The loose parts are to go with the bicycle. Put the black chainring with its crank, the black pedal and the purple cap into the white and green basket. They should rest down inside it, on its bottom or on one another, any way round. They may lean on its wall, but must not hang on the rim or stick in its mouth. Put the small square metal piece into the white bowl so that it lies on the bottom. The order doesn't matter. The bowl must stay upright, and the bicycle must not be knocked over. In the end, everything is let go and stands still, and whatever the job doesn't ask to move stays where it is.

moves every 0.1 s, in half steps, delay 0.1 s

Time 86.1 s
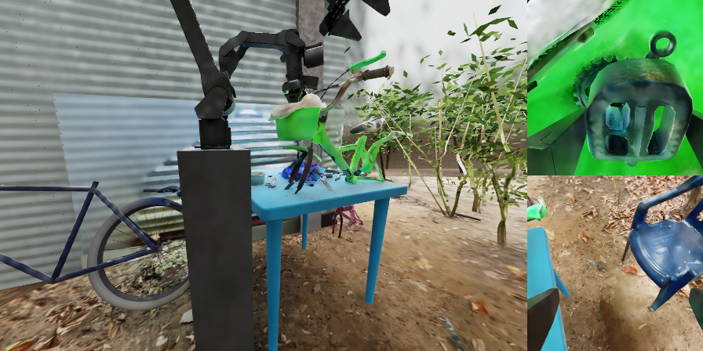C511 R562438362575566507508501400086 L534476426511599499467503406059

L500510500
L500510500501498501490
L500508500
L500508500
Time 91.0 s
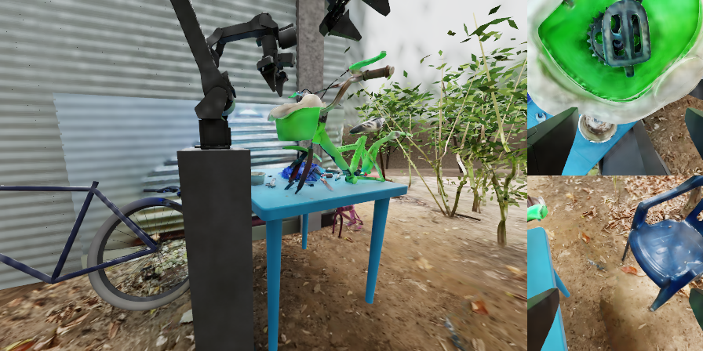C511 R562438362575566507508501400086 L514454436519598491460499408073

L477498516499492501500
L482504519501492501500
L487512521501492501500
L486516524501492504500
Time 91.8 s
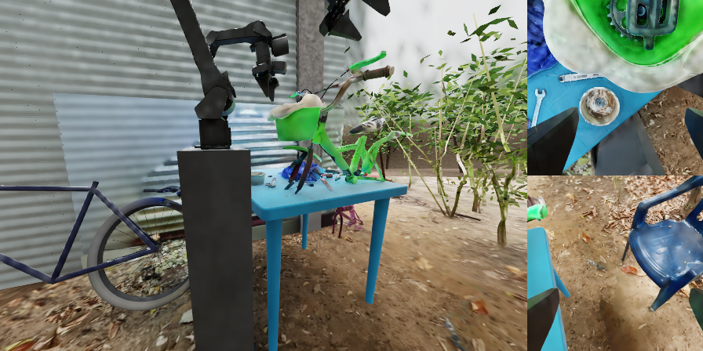C511 R562438362575566507508501400086 L508457444517598493471499404073

L488512522500492503500
L492514521500492503494
L496518523501492504494
L496520523501492504500
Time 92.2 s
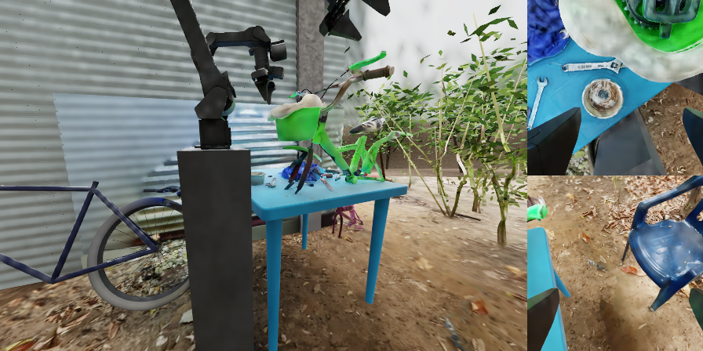C511 R562438362575566507508501400086 L506460448515599495476499403066

L496520523501492504500
L495520524501494504500
L495518524501494501500
L496520523501494501500
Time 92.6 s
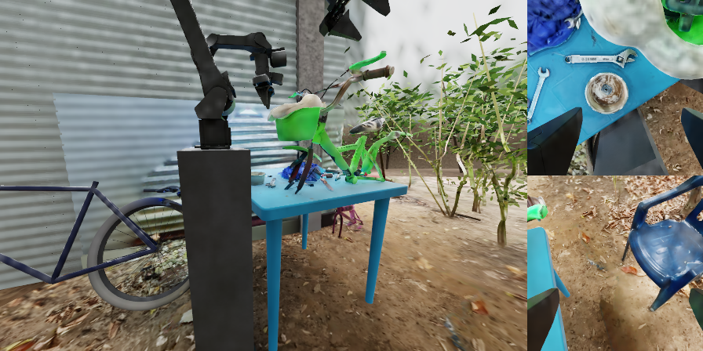C511 R562438362575566507508501400086 L505463453513599496481499402067

L496518523501494504500
L496518523501494504500
L496520523501492504500
L496522523501492504500
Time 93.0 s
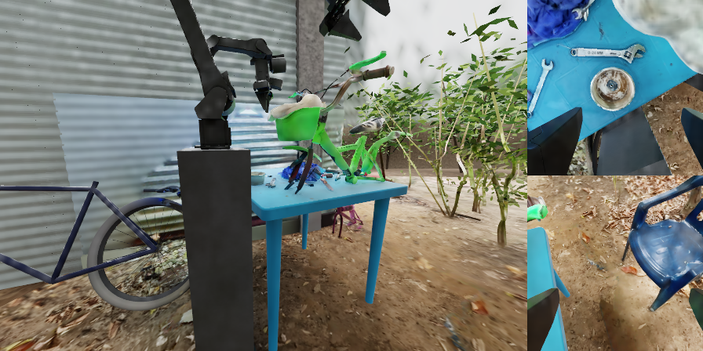C511 R562438362575566507508501400086 L504467457511599497486499401067

L496520523501494504500
L496520523500494506500
L496520523500494506500
L496520523501492504500
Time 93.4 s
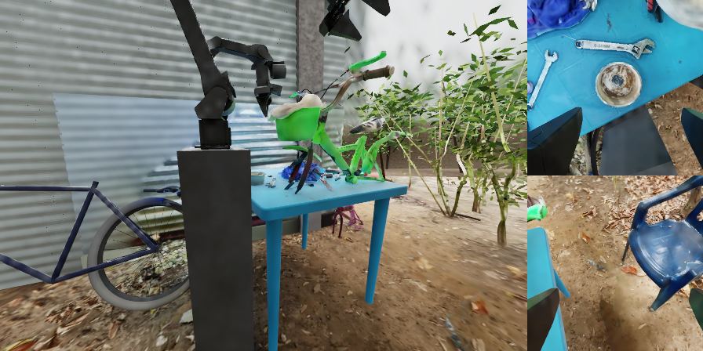C511 R562438362575566507508501400086 L503471462508600498491499400067

L496520523501494504500
L498520521500494506494
L498518524498492504494
L496518525498492504500
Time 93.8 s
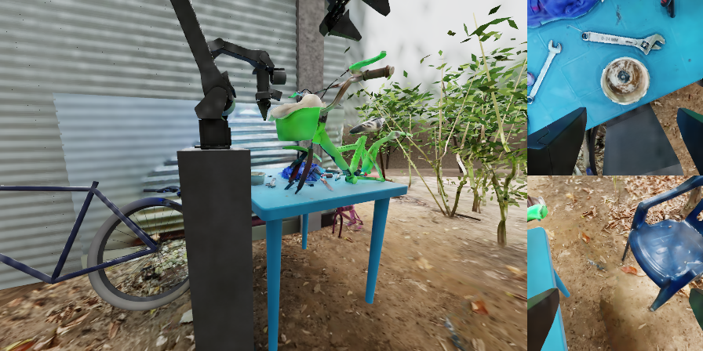C511 R562438362575566507508501400086 L503475466504600499496499400060

L496518523501492504500
L496520523500494506500
L496520523500492506500
L498520524500492506500
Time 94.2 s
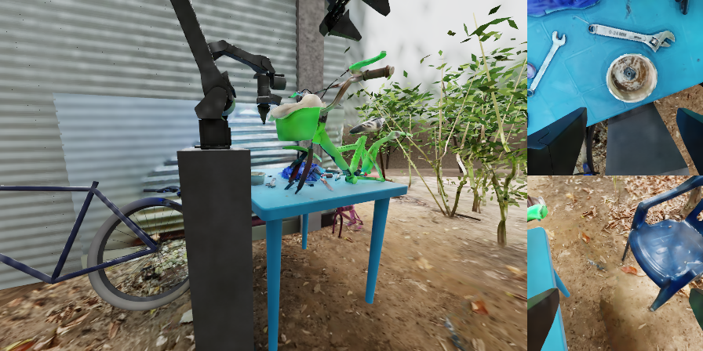C511 R562438362575566507508501400086 L502479470501600498501498400061

L496518523501494504500
L496518525498492504500
L496518525498492504500
L496518525498492504500
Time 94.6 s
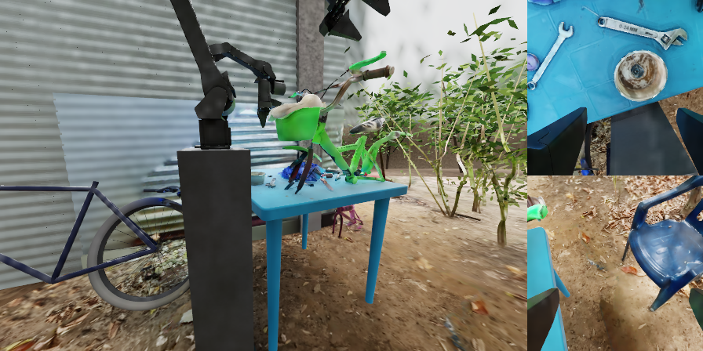C511 R562438362575566507508501400086 L501482475498600498507498400061

L498518524500492506500
L498516524500492506500
L498516524498492504500
L496516525498492504500
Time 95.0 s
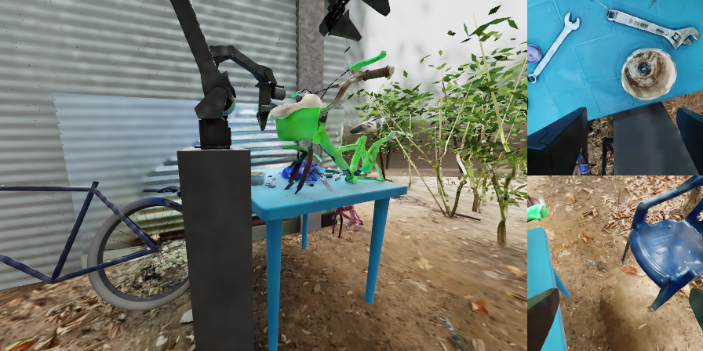C511 R562438362575566507508501400086 L500486480495600497512497401061

L498516524498492504500
L499516525500492506500
L499514525500492506500
L499514525498490504500
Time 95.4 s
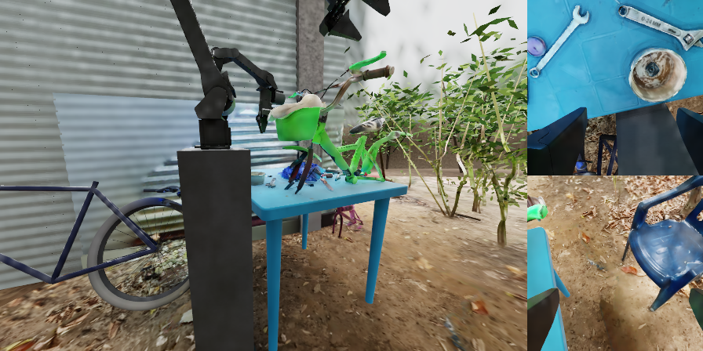C511 R562438362575566507508501400086 L500489484492600495518497402061

L498516527498490504500
L500516527498492504500
L499514528498492504500
L500514527498490504500
